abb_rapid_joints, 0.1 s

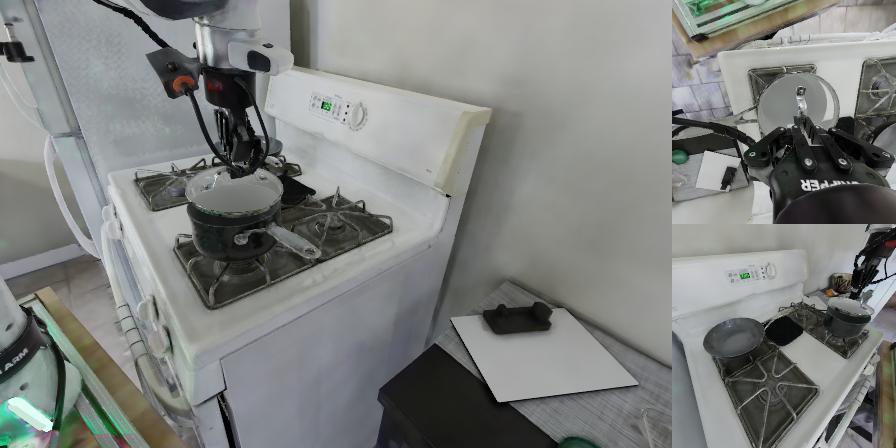R joints 16 -33 -25 -150 -7 120 19, 375 -35 219, 1 12 -99, 35 93 12, 16. Camera 52 -494 445, 69 50 -53, 61 -79 4
MoveAbsJ [16.4,-33.2,-24.6,-149.7,-6.9,119.8,18.9], vmax, fine, tool0;
g_MoveTo 16.2;

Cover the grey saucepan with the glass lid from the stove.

MoveAbsJ [16.4,-35.7,-26.2,-153.5,-6.2,123.1,16.6], vmax, fine, tool0;
g_MoveTo 0.0;
